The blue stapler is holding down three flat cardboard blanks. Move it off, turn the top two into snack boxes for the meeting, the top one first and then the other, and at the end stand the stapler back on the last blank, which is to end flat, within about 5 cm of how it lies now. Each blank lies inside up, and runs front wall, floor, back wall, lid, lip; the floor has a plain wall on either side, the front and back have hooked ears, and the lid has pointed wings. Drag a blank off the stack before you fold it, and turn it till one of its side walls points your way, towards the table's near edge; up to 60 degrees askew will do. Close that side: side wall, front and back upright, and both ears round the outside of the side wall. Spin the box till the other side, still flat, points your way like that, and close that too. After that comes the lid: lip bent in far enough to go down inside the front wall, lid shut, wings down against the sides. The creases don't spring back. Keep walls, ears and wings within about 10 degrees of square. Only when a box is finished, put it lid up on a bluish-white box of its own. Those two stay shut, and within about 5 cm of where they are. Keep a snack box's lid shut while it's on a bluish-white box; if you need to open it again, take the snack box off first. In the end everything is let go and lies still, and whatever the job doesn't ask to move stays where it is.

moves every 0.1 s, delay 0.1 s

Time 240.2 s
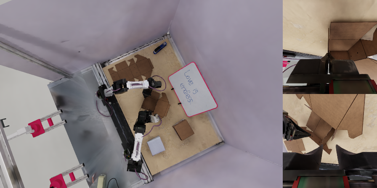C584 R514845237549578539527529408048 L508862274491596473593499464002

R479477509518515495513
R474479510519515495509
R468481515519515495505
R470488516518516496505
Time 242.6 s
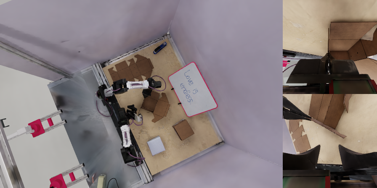C584 R486861247560567543508548413069 L508863274491596473593499464002

R509483504506503496500
R507485503505502497500
R504487503504501498500
R501489502503501499500
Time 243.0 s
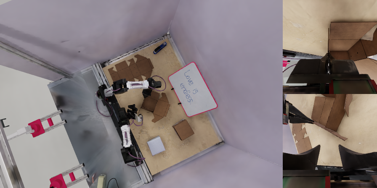C584 R488859248563564544508551414069 L508863274491596473593499464002

R500493501
R499498500
hold
hold
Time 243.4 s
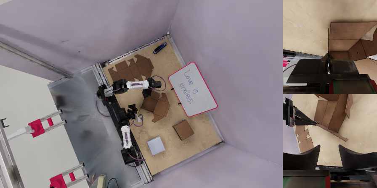C584 R489857248564562545508553415069 L508862274491596473593499464002

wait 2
R509500498500503503500
R519500496500507504500
R529500494500511506500
R534501492499514508500
R533502492497514509500
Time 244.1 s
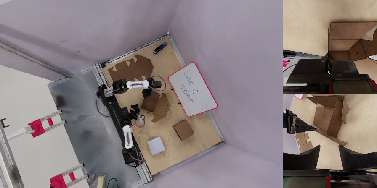C584 R495857247567563539501552415069 L508862274491596473593499464002

R532503492495515510500
R528506492491514510500
R523511490487514511500
R514522489481513513500
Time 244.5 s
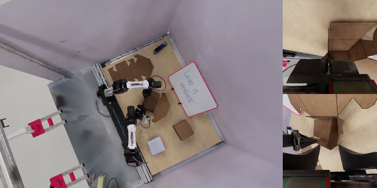C584 R507854246568568528484551415069 L508862274491596473593499464002

R508530487476512514500
R504534485472511515500
R502536482470509515500
R501537479468506514500
